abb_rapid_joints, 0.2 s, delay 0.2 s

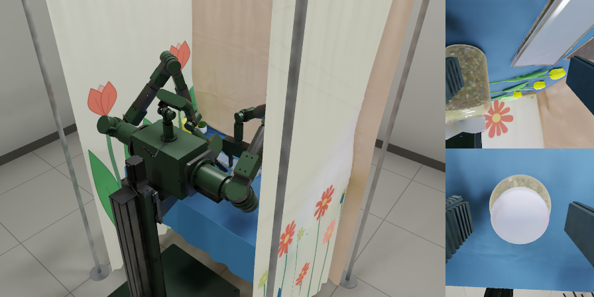R joints 34 96 -34 -91 129 58 72, 354 -77 126, 0 0 -100, 6 -100 0, 74. L joints -54 109 73 -126 52 37 -5, 394 15 83, 34 -61 -71, 94 30 19, 86. Camera -865 -1010 1289, 63 53 -56, 64 -76 0
T_ROB_R: MoveAbsJ [33.9,96.0,-34.4,-91.4,129.5,57.8,71.6], vmax, fine, tool0;
T_ROB_R: g_MoveTo 74.2;
T_ROB_L: MoveAbsJ [-54.2,108.8,73.2,-125.7,51.9,36.8,-5.2], vmax, fine, tool0;
T_ROB_L: g_MoveTo 86.0;

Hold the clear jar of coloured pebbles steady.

T_ROB_R: MoveAbsJ [34.0,96.0,-34.4,-91.8,129.4,57.8,71.5], vmax, fine, tool0;
T_ROB_R: g_MoveTo 73.6;
T_ROB_L: MoveAbsJ [-54.2,109.5,72.9,-129.8,58.4,47.5,-14.4], vmax, fine, tool0;
